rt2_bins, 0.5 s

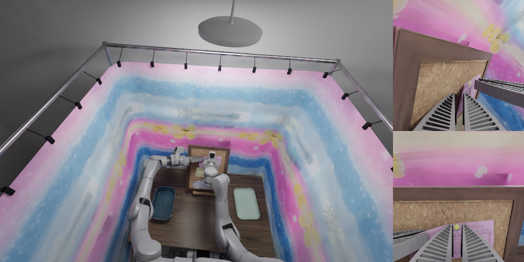R 685 -3 366, 78 -4 -63, -4 -100 2, 14. L 689 67 342, 38 -87 -31, -64 -49 59, 13. Camera -47 70 1460, 66 4 -75, 9 -100 3

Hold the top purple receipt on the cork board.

0 128 128 128 128 128 128 223 128 128 129 128 127 128 255
